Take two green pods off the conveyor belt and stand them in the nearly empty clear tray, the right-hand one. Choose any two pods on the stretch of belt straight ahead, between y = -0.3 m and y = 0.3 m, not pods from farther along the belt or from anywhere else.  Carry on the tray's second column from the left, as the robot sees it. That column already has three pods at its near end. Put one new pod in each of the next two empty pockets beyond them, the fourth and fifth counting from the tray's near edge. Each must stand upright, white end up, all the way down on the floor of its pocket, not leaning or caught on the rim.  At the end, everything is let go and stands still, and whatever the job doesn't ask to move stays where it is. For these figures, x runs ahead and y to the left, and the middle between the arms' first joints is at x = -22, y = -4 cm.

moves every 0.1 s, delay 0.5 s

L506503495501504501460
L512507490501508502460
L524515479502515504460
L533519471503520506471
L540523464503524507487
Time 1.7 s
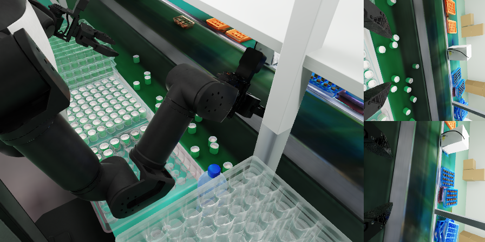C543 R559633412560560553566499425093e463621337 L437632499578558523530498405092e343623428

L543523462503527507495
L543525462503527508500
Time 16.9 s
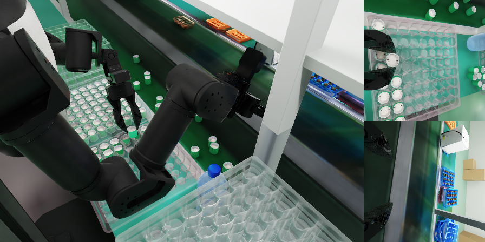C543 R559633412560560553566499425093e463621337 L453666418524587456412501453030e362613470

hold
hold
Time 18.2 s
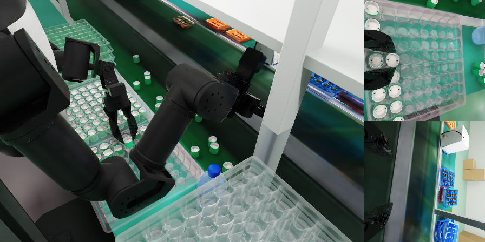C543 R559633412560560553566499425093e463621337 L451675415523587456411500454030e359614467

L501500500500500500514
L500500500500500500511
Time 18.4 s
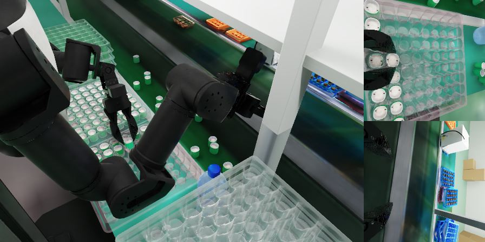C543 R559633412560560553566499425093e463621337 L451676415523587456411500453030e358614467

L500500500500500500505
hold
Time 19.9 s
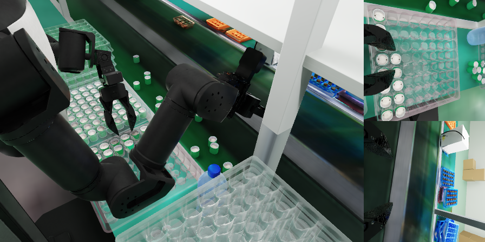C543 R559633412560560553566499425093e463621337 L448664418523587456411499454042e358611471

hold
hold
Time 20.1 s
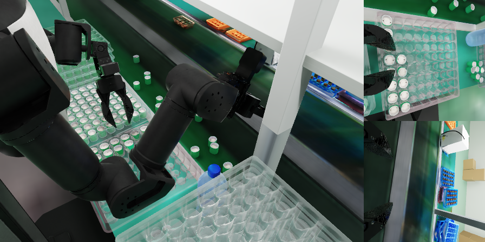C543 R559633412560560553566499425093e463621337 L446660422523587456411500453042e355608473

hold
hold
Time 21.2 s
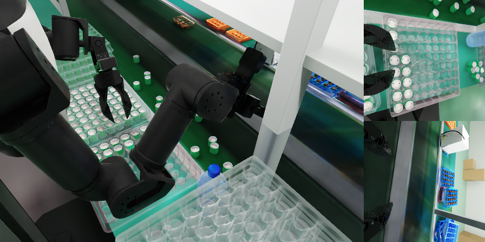C543 R559633412560560553566499425093e463621337 L445658424523587456412500453042e353607474

done
